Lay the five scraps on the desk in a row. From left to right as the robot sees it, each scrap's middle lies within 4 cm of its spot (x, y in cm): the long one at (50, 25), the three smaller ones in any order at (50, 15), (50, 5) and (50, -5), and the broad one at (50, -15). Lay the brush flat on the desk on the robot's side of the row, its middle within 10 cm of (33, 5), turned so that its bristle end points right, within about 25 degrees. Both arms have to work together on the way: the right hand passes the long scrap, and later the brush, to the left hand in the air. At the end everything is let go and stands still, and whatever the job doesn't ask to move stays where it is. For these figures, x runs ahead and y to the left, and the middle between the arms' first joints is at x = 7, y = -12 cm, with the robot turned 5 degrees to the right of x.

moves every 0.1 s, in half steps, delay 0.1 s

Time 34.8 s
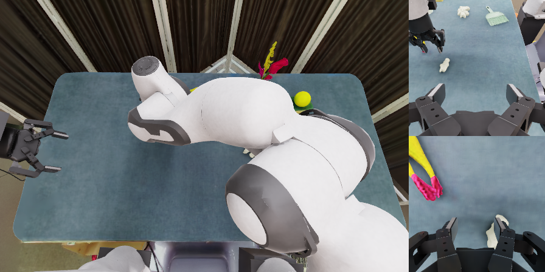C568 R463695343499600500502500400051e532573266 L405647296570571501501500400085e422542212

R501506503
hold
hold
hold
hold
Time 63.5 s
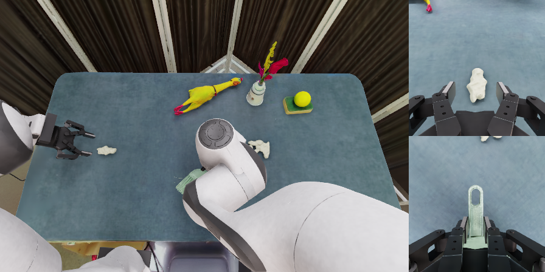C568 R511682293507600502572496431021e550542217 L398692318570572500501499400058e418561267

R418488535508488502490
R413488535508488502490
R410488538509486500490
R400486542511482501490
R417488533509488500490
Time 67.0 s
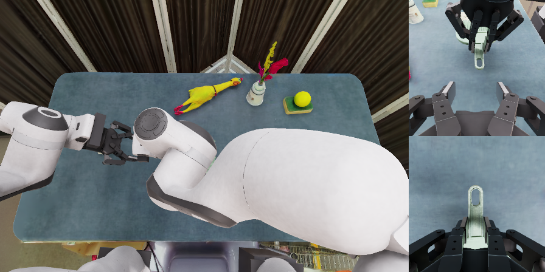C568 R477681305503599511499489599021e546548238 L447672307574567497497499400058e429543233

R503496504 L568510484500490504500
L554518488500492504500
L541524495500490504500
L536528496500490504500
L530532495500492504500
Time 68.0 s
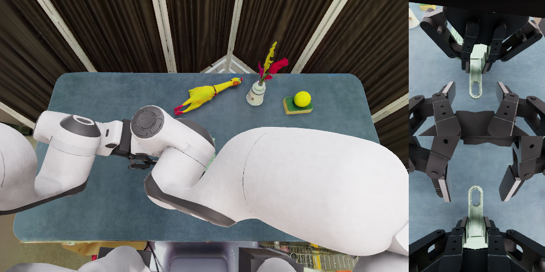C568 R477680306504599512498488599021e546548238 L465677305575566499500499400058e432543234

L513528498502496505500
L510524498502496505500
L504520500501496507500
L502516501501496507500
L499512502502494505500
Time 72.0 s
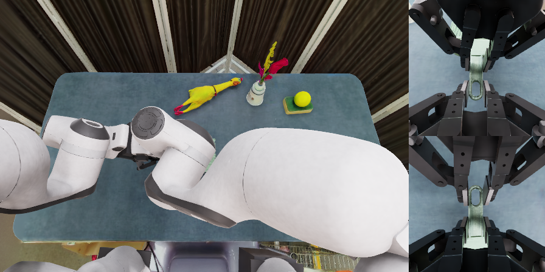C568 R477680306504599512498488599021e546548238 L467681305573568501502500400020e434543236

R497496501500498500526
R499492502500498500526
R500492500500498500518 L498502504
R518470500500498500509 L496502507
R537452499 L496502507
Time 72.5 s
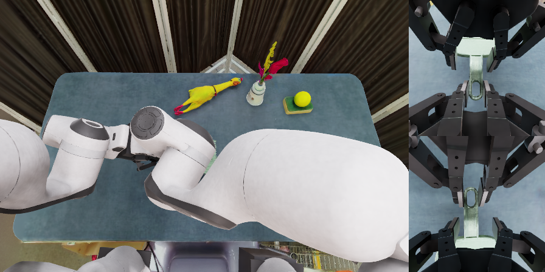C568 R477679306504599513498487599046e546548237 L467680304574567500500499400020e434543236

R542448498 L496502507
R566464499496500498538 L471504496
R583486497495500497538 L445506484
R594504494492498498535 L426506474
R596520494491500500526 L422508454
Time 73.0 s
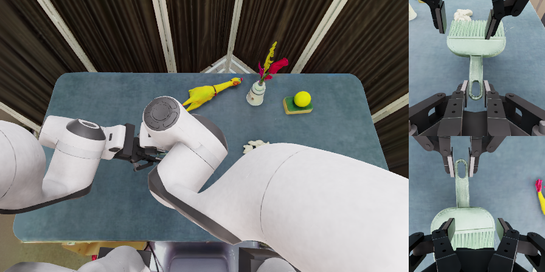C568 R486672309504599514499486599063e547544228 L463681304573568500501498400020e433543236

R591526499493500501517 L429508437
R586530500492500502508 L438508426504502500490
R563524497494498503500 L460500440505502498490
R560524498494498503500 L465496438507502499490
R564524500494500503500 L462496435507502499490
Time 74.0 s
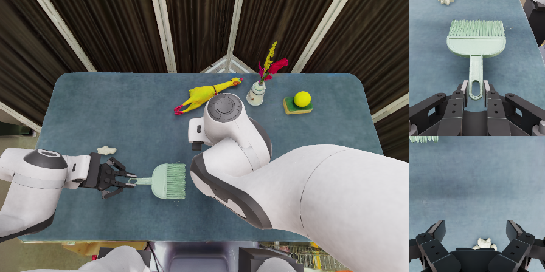C568 R515679312504599509502490600084e551543225 L441687283572570500503497400020e426542230

R555526502494498503500 L469540452505504503490
R555528502493498505500 L474560464504504505490
R557532503493500505500 L481580476504504505490
R566538504490500506500 L486598484504504505490
R552536505492500507500 L486588488502504505490
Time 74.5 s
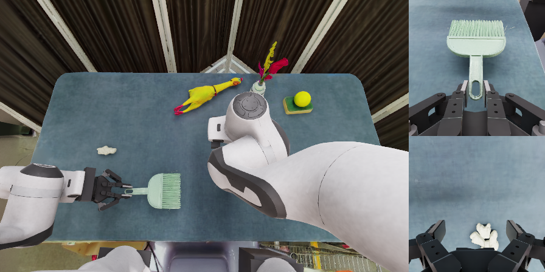C568 R527682314504600508503492600084e553543226 L437693276573569502503499400020e425544235

R555540507492500507500 L488568493501506507490
R560542507491500509500 L490542502501506507490
R568544509489500508500 L494524508503504506490
R577548509489500508500 L497512510504504505490
R578548512491500509500 L500508509505502503490
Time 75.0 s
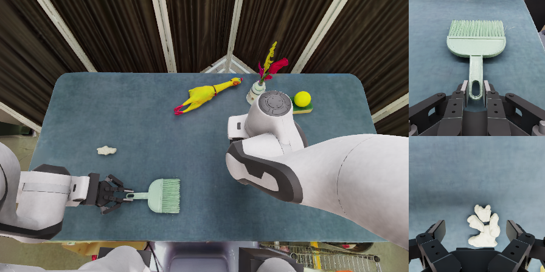C568 R543686315503600505506495600084e557544230 L435703274572569500503497400020e425549250

R572548514492500507500 L501508507505502503490
R548540512492498507500 L500508504
R538536514493498505500 L499508502
R530532516494496506500 L500506500
R527530517494496506500
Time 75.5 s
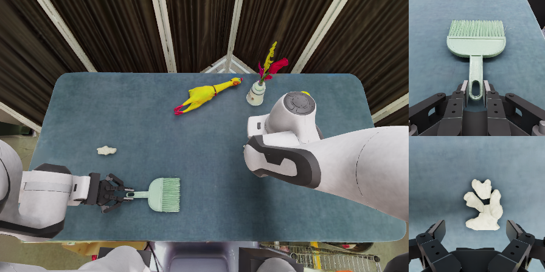C568 R556691316502600503508497600084e562546235 L435704275572570501502500400020e425549251

R528530515495496504500
R525528513495496504500
R520528513495496504500
R517526511495496504500
R516526513495496504500
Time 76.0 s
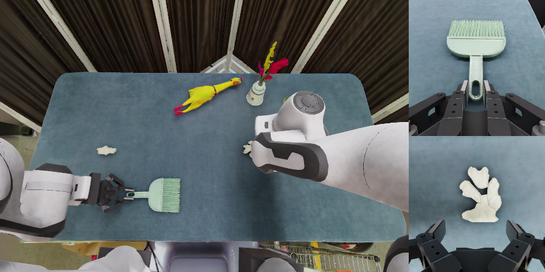C568 R561692317501600502508498600084e564546237 L435704275571570501502500400020e425549251

R516526513495496504500
R514526512495496504500
R510524510495496504500
R504522509496496503500
R500520509496496503500
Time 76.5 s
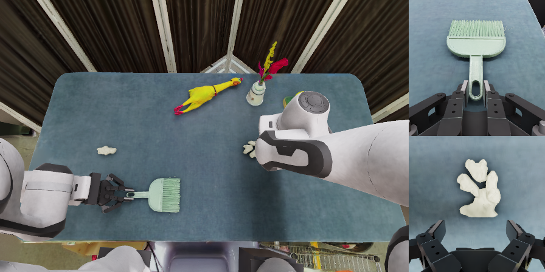C568 R564693317500600502509498600084e565547238 L435704275571570501502500400020e425549251

R498520508496496503500
R498520508496496503500
R498520508496496503500
R498518508496496503500
R499514506
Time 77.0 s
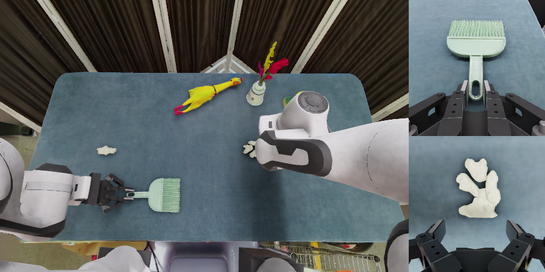C568 R564695318500600502507498600084e566548239 L435704275571570501502500400020e425549251

R500506504
hold
R498496499
R497494496
R496496495
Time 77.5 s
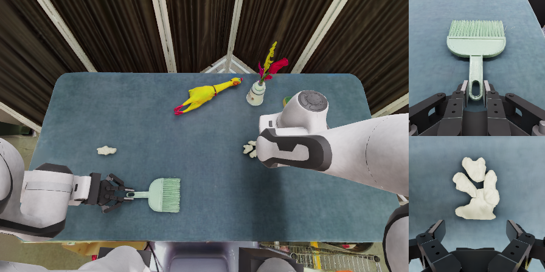C568 R564697319499600501506499600084e567549242 L435704275571570501502500400020e425549251

R498496495
R500496496
R501496494
R501496494
R501496494
R501496494
R500496496
R500496496
R500496496
R500498496
R500498496
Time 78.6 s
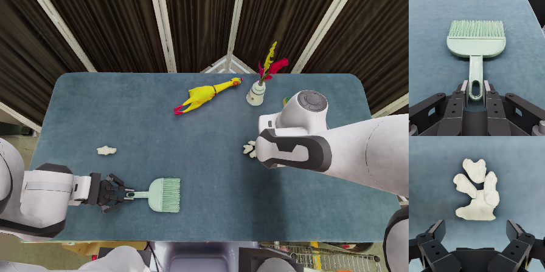C568 R564696319499600501506499600084e567549241 L435704275571570501502500400020e425549251

hold
hold
hold
hold
R495516502499516502500 L500498500500500500526
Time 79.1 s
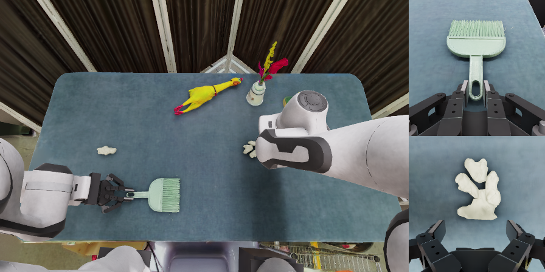C568 R564696318499600501506500600084e567548241 L435704275571570501502500400020e425549251

R491532504499532502500 L498496499500500500526
R491562504499528502500 L496494500500500500526
R492584507500518500500 L496492500500502500517
R492582511502510501500 L496492500500502500508
R492566516503506504500 L491474500
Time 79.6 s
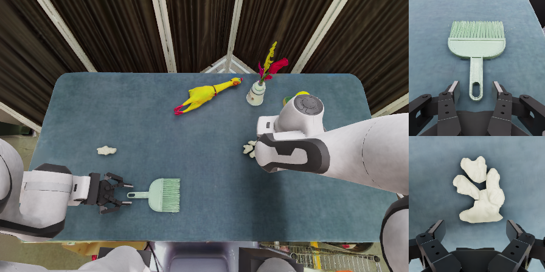C568 R564701316500600499519501598084e567550244 L435704275571570502503500400046e425549251

R493544521 L489462499
R498526526 L488452498
R499516527 L491450500
R498514524 L496454495
R497516519 L499460493
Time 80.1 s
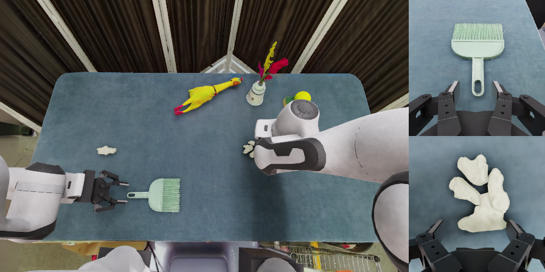C568 R563706317499600499521501598084e569553249 L432699276570571501502499400046e425547245

R496514512 L500464491
R497510505 L500468491
R499504502 L500468491
L498470490
R503496499 L498474490
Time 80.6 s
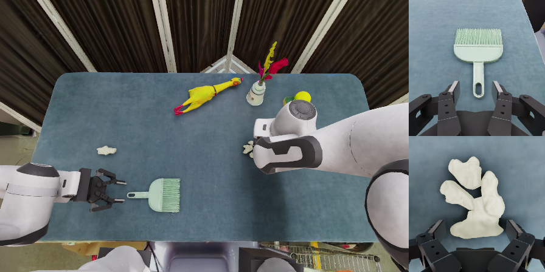C568 R563708319498600500521500598084e569555252 L431695276570571501502499400046e424544237

R501496498 L500480491
R501496498 L501484489
R501496498 L501488489
R501496498 L499490488
R501496498 L499490488
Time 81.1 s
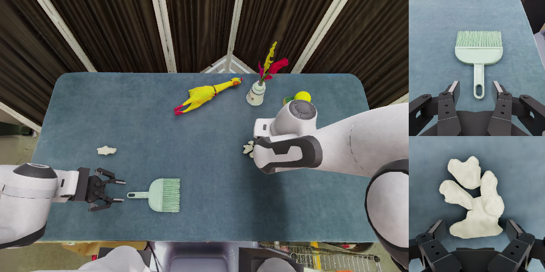C568 R563708319498600500521500598084e569555252 L431693276570571501502500400046e424544234

R501496498 L500492491
R501496498 L500492496
R501496498 L503496499
R501496498
R501496498
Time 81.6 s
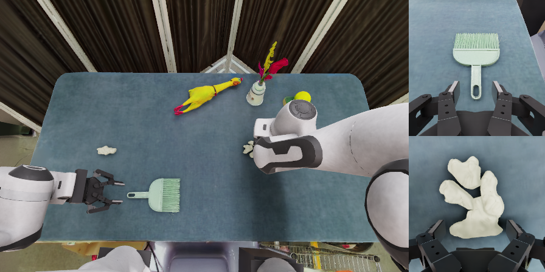C568 R563708319498600500521500598084e569555252 L431692275571570501502500400046e423543232

R501496498
R500498496
R500498496
R500500496
R500500496
R500500496
R500500496
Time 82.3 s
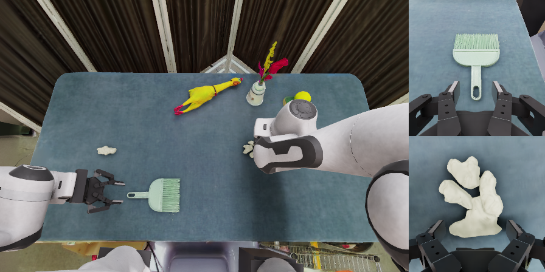C568 R563708319499600501521500598084e569554251 L431692275571570501501500400046e423543232

hold
hold
hold
hold
R500500500498500499460
R500500500498500499460
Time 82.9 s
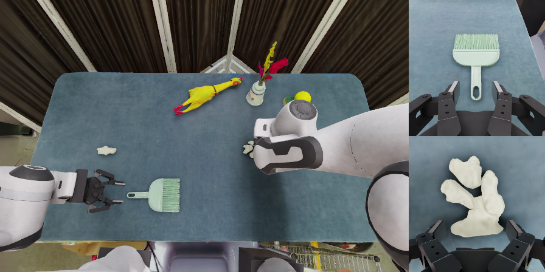C568 R563707319499600500521500598083e569554251 L431692275571570501501500400046e423543232

R500500500498500499460
R500500500498500499460
R500502500498500499460
R500502500498500499460
R500502500498500499460
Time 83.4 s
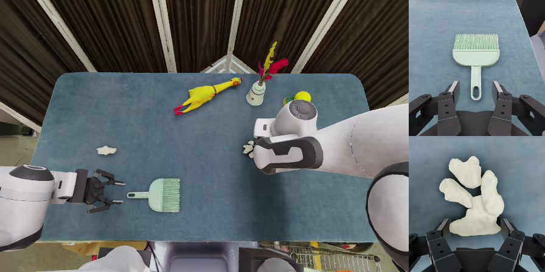C568 R563707319499600501521500598068e569554251 L431692275571570501501500400046e423543232

hold
hold
hold
hold
R499464502
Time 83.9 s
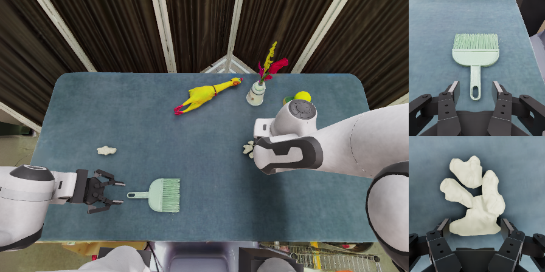C568 R563707319499600500521500598068e569554250 L431692274571570501501499400046e423543232

R499424502
R476390503
R453368502
R431390497
R416424492
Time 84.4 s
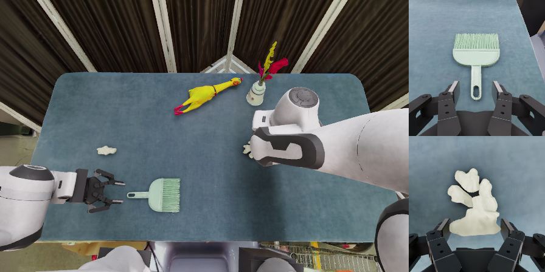C568 R559694320500600499522501598068e565549242 L431692275571570501501500400046e423543232

R414456486
R409484483
R406496484
R405502488
R403502491
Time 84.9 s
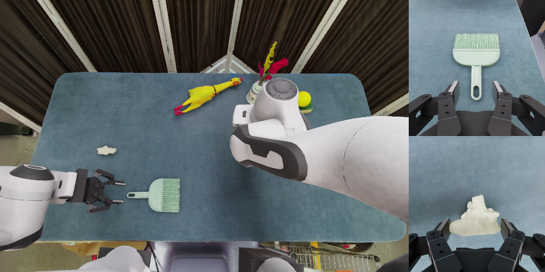C568 R544686320501600500520500598068e559546235 L431692275571570501501499400046e423543232

R401502495
R402502500
R402506505
R401514506
R403518507
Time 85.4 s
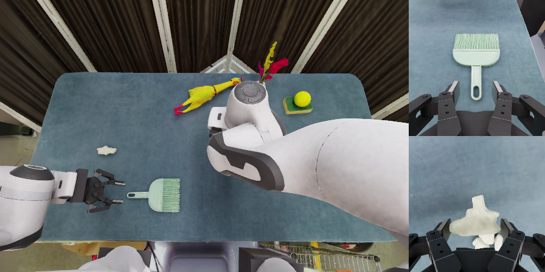C568 R524685317501600501520499598068e555546236 L431692275571570501501499400046e423543232

R409542508
R418560509
R429572510
R448562513499500506490
R464562517501502507490
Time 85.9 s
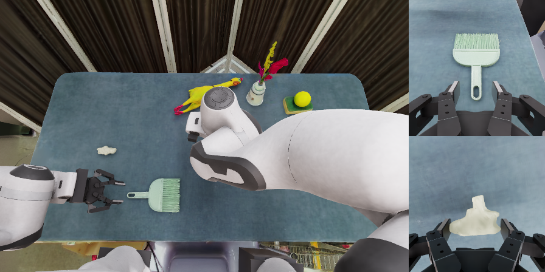C568 R511690316503600500520500598068e553549242 L431692275571570501501499400046e423543232

R478558520502502508490
R482554520502502508490
R483550518502500508490
R483544516504500509490
R481538515505500507490
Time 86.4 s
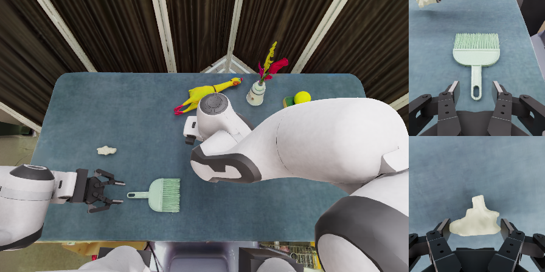C568 R509699316503600498521501598068e552553250 L431692275571570501501500400046e424543232

R481534515505500507490
R481532515503500506490
R481530515502500508490
R482530513502500508490
R484524514504500509490
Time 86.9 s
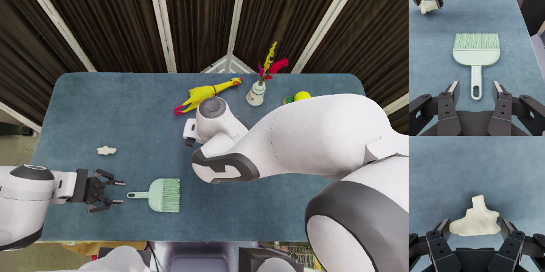C568 R508704316503600498520501598068e552556254 L431692275571570501501500400046e424543232

R484520514504500509490
R484514514505500507490
R484512512503500506490
R484510512503500506490
R484510512503500506490
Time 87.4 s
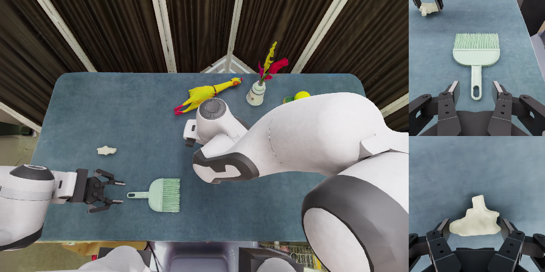C568 R508705316502600499520501598068e551557255 L431692275571570501501500400046e424543232

R488510510503500506490
R492508507
R496506503
hold
hold
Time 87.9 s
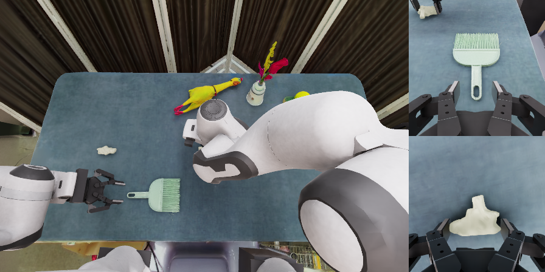C568 R506707318499600500520500598068e551558257 L431692275571570501501500400046e424543232

hold
R500496500
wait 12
R501496498500500500517
R501494498500500500517
R501492498500500500517
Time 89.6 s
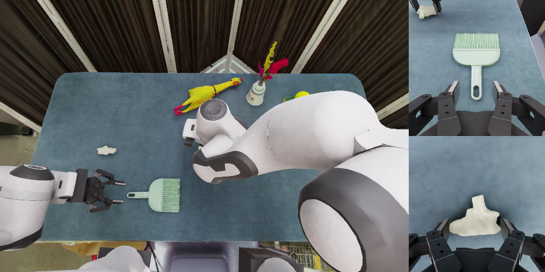C568 R506707318499600501520500598071e551558257 L431692275571570501501500400046e424543233

R502490496498500499511
R505454496
R509418496
R542398498496492500463
R579390501496484498463
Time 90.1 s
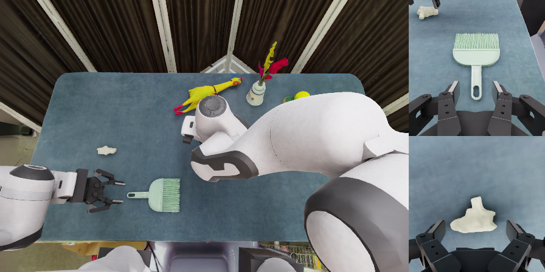C568 R505701320499600501520499598083e552556254 L431692275571570501501500400046e424543233

R606424500496478498466
R617460497496476498476
R613492492494474499485
R602510491493474501495
R596516494493472501500
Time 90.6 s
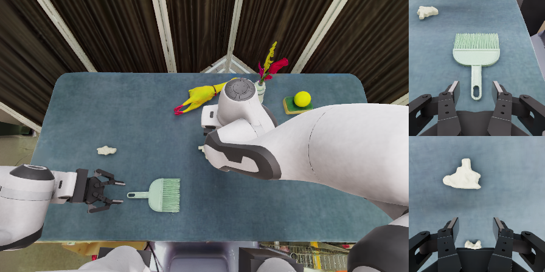C568 R523689323500600502507497600048e557549243 L431692275571570501501500400046e424543233

R593516500495472502500
R593516504496472503500
R596518508498474504500
R590518510498476504500
R567518506498480504500
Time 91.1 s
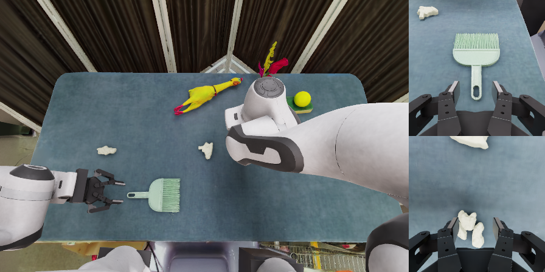C568 R541691324501600500490500600048e562549242 L431692275571570501501500400046e423543233

R554518506500484504500
R542520506500486504500
R539520507500488504500
R537522506500490504500
R535522507500492504500
